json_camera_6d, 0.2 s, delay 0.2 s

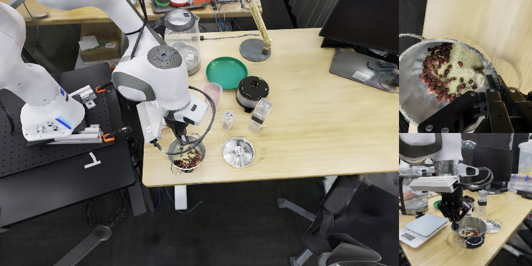R -59 23 743, 3 53 85, -32 -80 51, 6. Camera 760, 0 -45 -89
{"arm": {"position": [-0.059, 0.023, 0.743], "rotation": [-0.948, 0.285, -0.143, -0.317, -0.799, 0.511], "gripper": 0.006}}

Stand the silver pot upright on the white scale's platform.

{"arm": {"position": [-0.066, -0.007, 0.755], "rotation": [-0.947, 0.286, -0.144, -0.319, -0.798, 0.511], "gripper": 0.000}}
